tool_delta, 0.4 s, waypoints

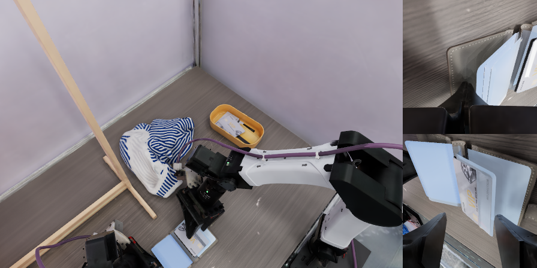R -13 708 159, -51 78 -37, 62 63 46, 51. L -110 744 82, 31 84 45, 63 -54 56, 0. Camera 759, 0 84 54, 100 0 0

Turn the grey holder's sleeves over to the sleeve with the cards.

R497457504481502491487 L494497491503500500501
